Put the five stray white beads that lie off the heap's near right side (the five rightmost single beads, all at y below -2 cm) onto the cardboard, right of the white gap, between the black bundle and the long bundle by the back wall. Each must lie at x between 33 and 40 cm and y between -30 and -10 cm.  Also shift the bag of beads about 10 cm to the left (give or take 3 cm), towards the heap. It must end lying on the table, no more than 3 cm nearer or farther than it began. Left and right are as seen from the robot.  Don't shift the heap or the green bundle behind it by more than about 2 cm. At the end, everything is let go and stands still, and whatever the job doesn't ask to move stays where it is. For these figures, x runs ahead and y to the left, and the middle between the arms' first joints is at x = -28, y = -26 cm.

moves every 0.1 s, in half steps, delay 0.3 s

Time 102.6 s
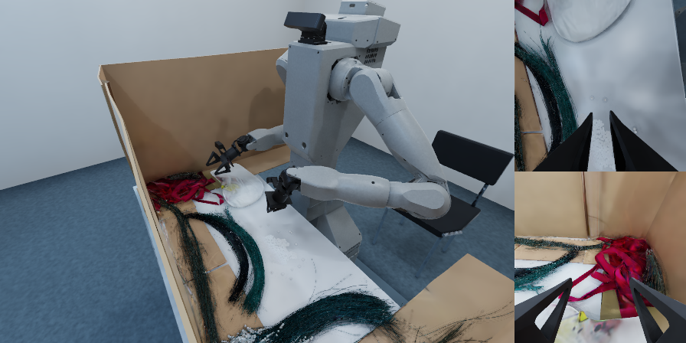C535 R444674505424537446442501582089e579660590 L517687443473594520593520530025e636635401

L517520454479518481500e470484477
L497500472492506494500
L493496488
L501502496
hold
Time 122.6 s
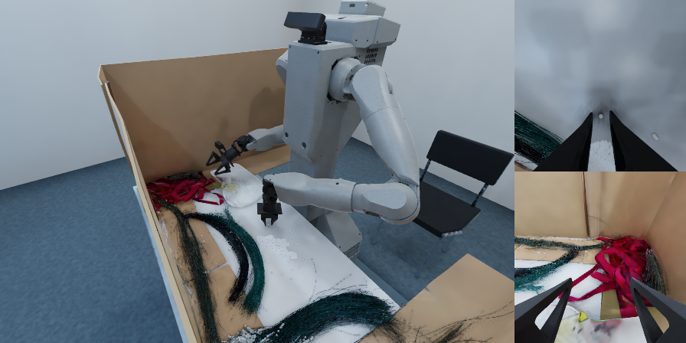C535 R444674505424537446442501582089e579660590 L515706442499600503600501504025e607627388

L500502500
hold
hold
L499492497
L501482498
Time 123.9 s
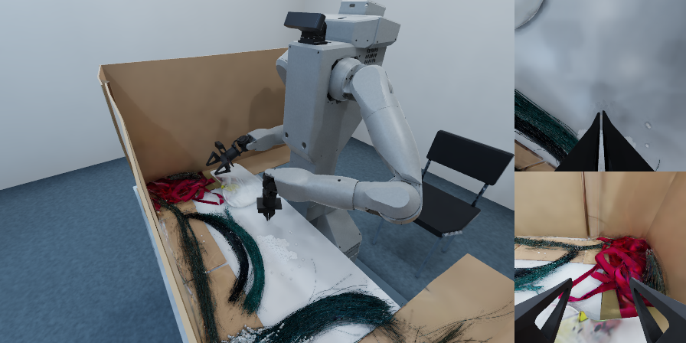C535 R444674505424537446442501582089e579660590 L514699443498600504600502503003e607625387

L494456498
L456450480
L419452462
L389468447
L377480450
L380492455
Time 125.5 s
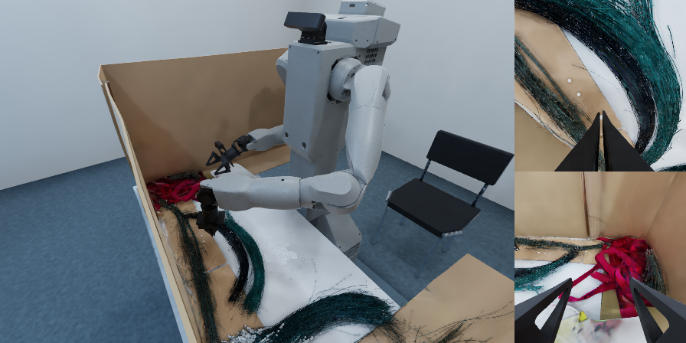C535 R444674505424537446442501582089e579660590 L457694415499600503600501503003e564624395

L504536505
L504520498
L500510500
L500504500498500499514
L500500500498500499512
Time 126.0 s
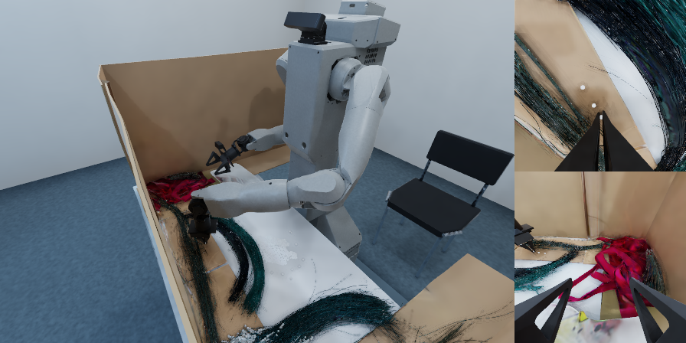C535 R444674505424537446442501582089e579660590 L451704414499600504600500504003e557626401

L498500499500500500510
hold
hold
hold
hold
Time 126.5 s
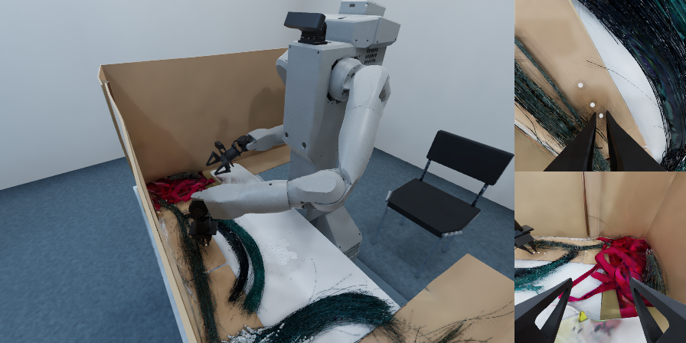C535 R444674505424537446442501582089e579660590 L451704413499600503600501504014e558626400

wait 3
L502476501500494500500
L502452501500486500500
L532428507499484502511
L558414508499482502511
L603440504500482500506
L625474507500482500500
L646502516499482497500
L655518528501482496500
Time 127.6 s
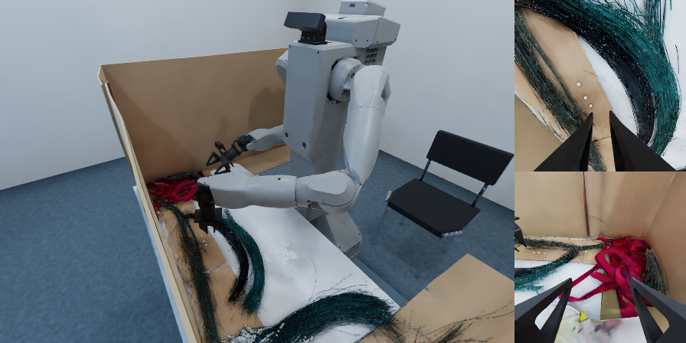C535 R444674505424537446442501582089e579660590 L458690419498600503599501515024e565624395

L646514526499482497500
L641506523501482498500
L640504522501482498500
L641504520499482497500
L643506524499484497500
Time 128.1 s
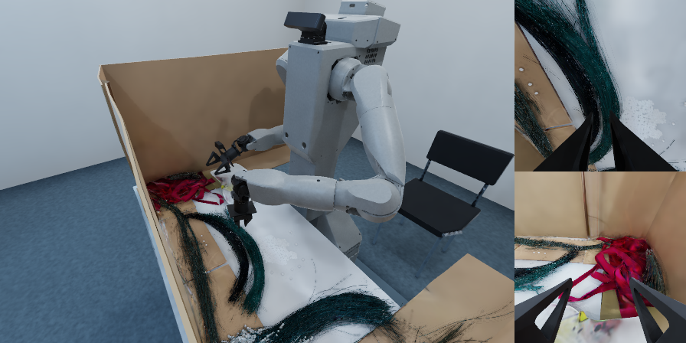C535 R444674505424537446442501582089e579660590 L493689425498600503595501532024e596623386

L644504527501484498500e628484507
L637516525501482498500e626486517
L642530526499480497500e629482524
L621552528501478496500e611508539
L600570524501476496500e603538562
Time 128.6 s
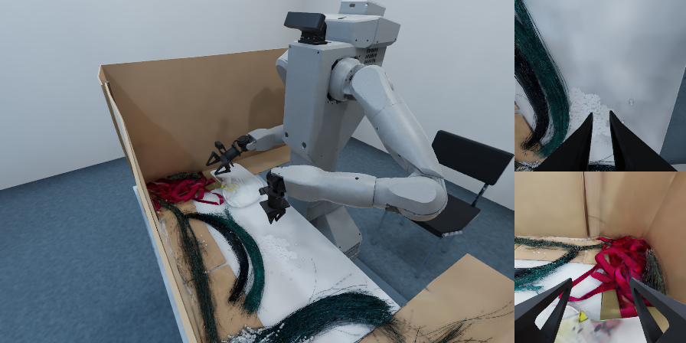C535 R444674505424537446442501582089e579660590 L522689429497600502589502545024e621620385

L571572516499480497500e580544561
L550572512501484498500e560546557
L543564515502490497500e549540550
L535554512502494497500e537534542
L522536510e523526530
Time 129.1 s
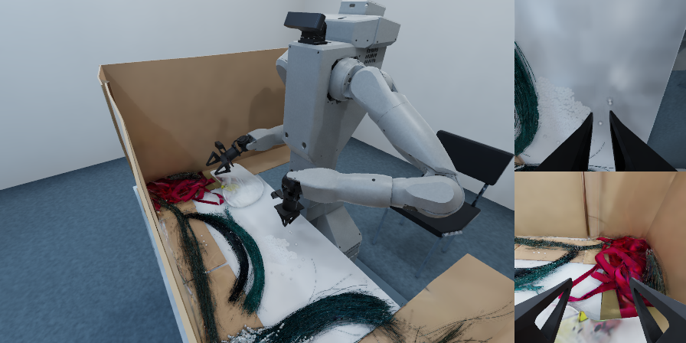C535 R444674505424537446442501582089e579660590 L534695431497600502585502552024e634622390

L512518511
L501504503
L498500496
L498498496
hold
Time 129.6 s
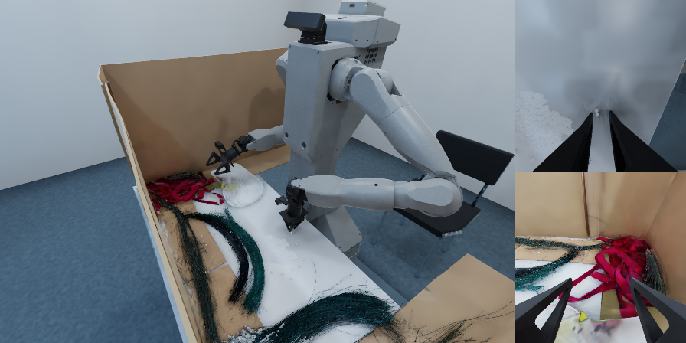C535 R444674505424537446442501582089e579660590 L539703433498600503583500556024e640628397

hold
L496504495
L492508494
L492510494
L492512497e501522520
L496512499e505524525
L502514508
L512516518
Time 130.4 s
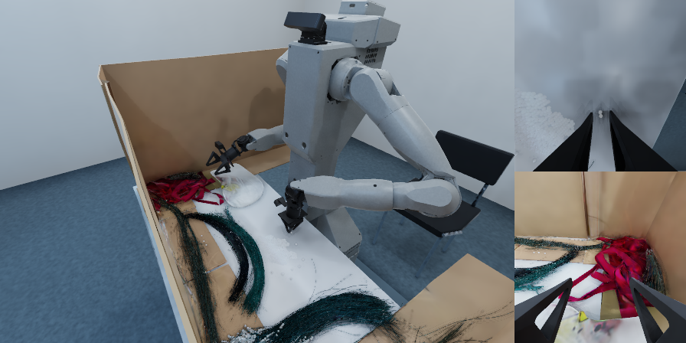C535 R444674505424537446442501582089e579660590 L537704432498600502583501555024e640629398

L507510507
L508508506e505510511
L508508506e505510511
L510510509
L507508507
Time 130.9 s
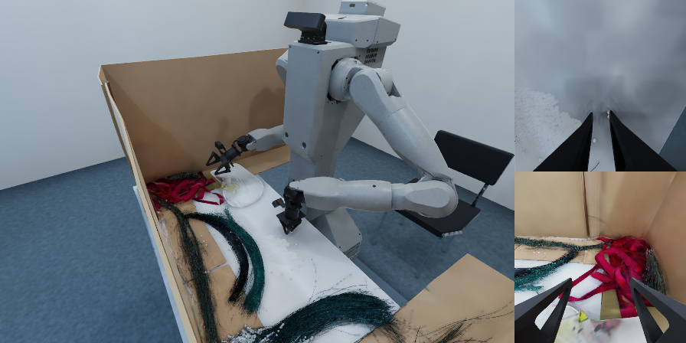C535 R444674505424537446442501582089e579660590 L536705431496600502583502555024e640631400

L507508507
L507508507
L507508507
L507500507499498497500
L507492507
L509488508502500497511
L502484504501500498511e508510513
L501492503500500500507e510518524
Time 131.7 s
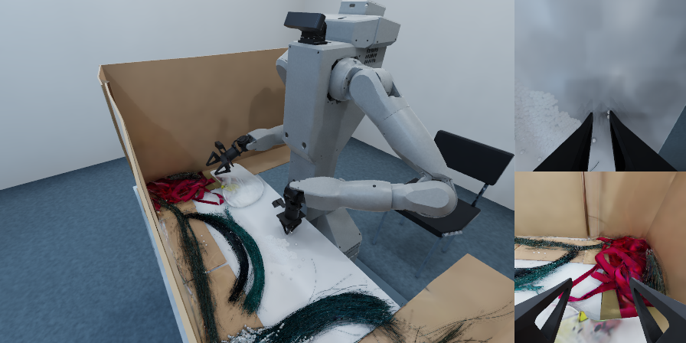C535 R444674505424537446442501582089e579660590 L536705431497600501583502556024e641632402

L500506507
L507518519
L505516511
L500508500e508520527
L498504499e511524534
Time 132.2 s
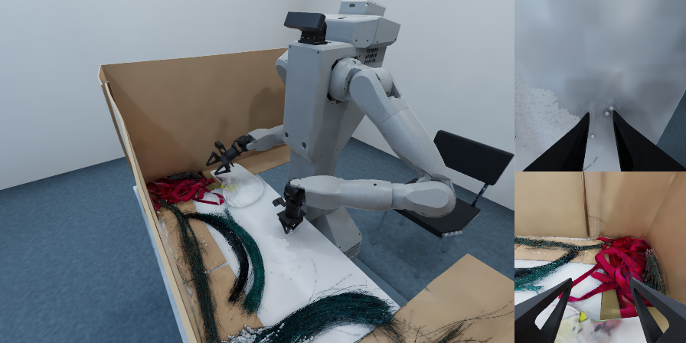C535 R444674505424537446442501582089e579660590 L537704432498600501583501556035e642634404

L500508507
L505510513
L502504504
hold
hold
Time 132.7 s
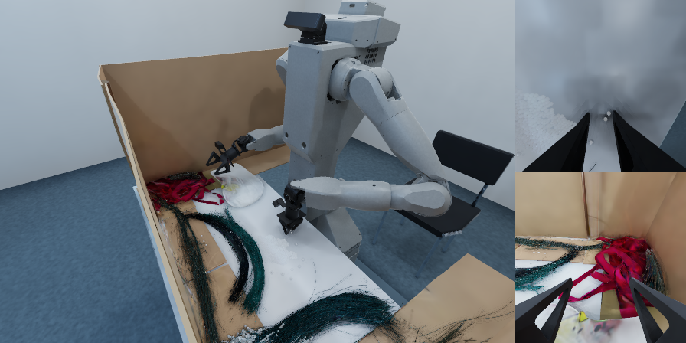C535 R444674505424537446442501582089e579660590 L537706433498600501583501556035e643638409

L501500498500498500465
L501500498500498500465
L498500499500500500479
hold
hold
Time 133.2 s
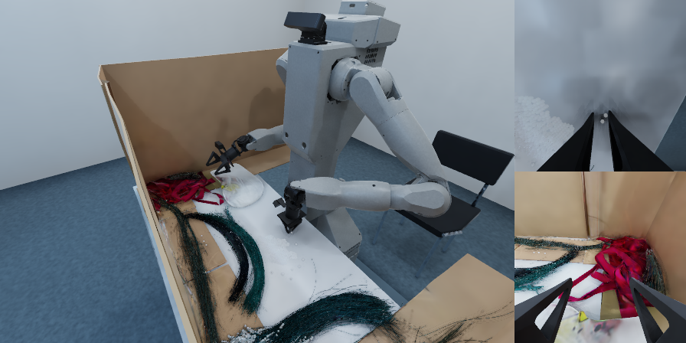C535 R444674505424537446442501582089e579660590 L537706433498600502583500556012e643638409

hold
L501492498
L501482498
L502466501
L497450501e507500504
L495462497e504504508
L493486500
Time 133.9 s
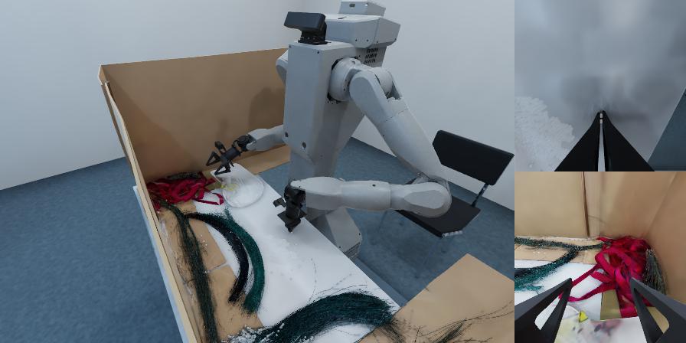C535 R444674505424537446442501582089e579660590 L538704434499600503583499556004e643638409

L507504519
L504502512
L501500506
L499498504
L499498504
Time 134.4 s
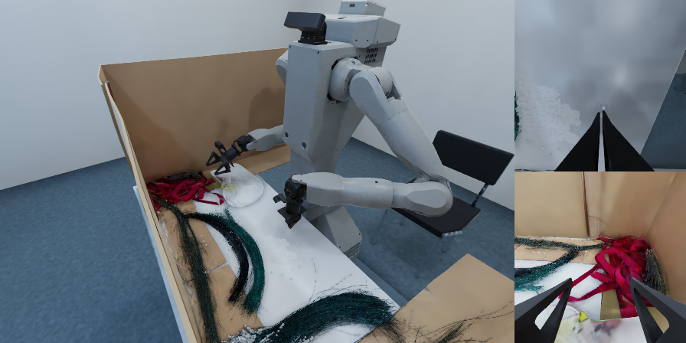C535 R444674505424537446442501582089e579660590 L537699432498600502583501556004e644638409

hold
L494478501500508500496
L489458498500514500496
L446448480498518503496
L411454464498518503496
L374468454497516505496
L354478455498518506496e367530483
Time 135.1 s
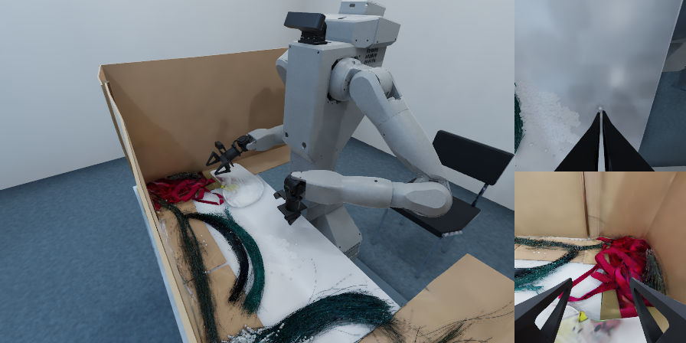C535 R444674505424537446442501582089e579660590 L537695435500600504586498551004e641638408

L345488458499520504496e354522481
L337490452499522502496e344512477
L325488445499522502496e333502476
L312486443498524503496e322492478
L301486441498526503496e314484483
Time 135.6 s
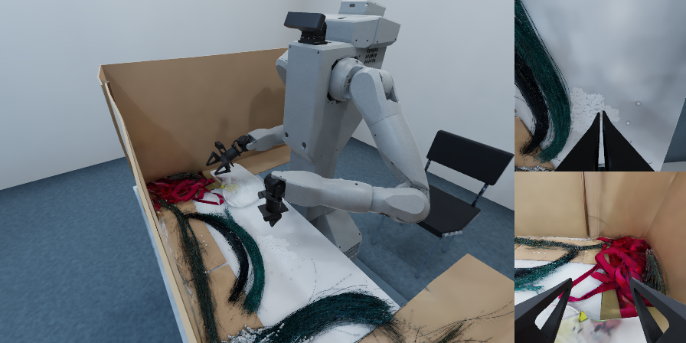C535 R444674505424537446442501582089e579660590 L515691426499600503592500539004e621641403

L293484438498526503496e305476489
L286484438498528503496e300468496
L282484437499528504496e295458504
L290504440499530504496e301458515
L302524443498528503496e311458529
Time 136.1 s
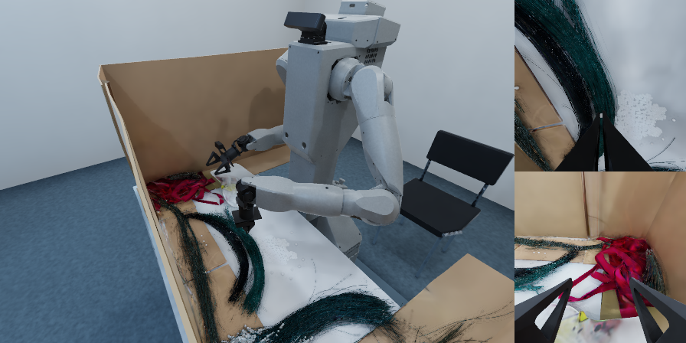C535 R444674505424537446442501582089e579660590 L489692418500600503596499527004e596641401

L350542461499528502496e354468530
L402552480499526502496e402482528
L456540494500514500496
L493530503
L506520494
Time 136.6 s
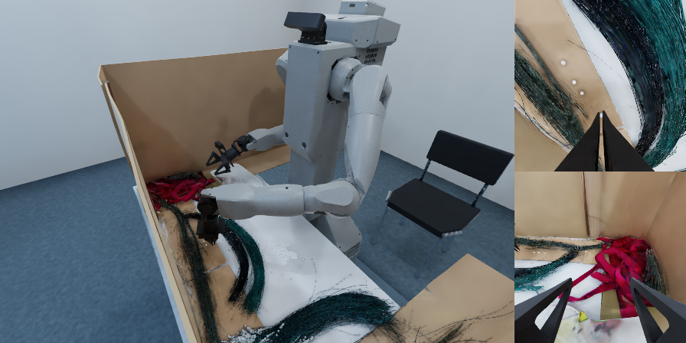C535 R444674505424537446442501582089e579660590 L457698408499600503600501508004e568636404

L506514494
L502506497499500502514
L499502497499500502512
L501502498500500500510
hold
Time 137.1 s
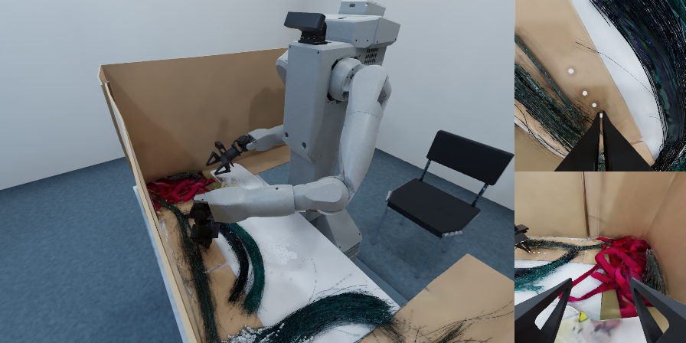C535 R444674505424537446442501582089e579660590 L454704409499600503600501504005e562636407

hold
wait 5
L501476498
L503452499
L530430506500500500517
L553414511501500503517
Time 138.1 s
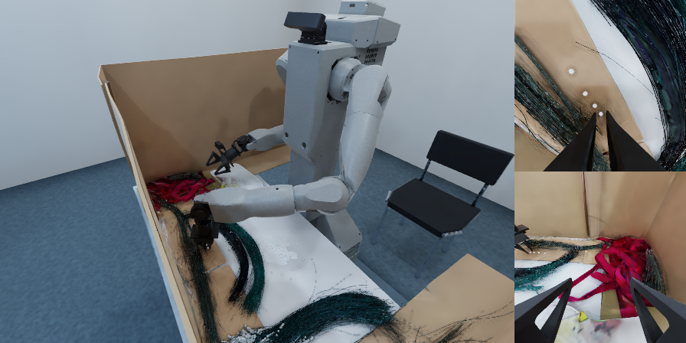C535 R444674505424537446442501582089e579660590 L454704409499600503600501503014e563636406

L593438517499500502510
L622476520e612480441
L644510530e623480446
L647512532e627478455
L646502531e629476462
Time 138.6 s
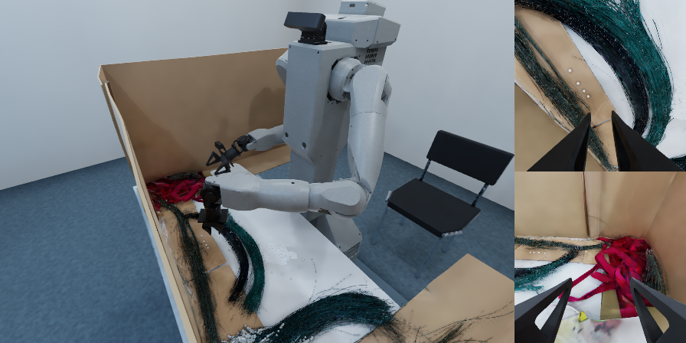C535 R444674505424537446442501582089e579660590 L465687413497600503600503503031e574633398

L644500530e628472468
L643500531e624468473
L648506535
L643508534
L637506532
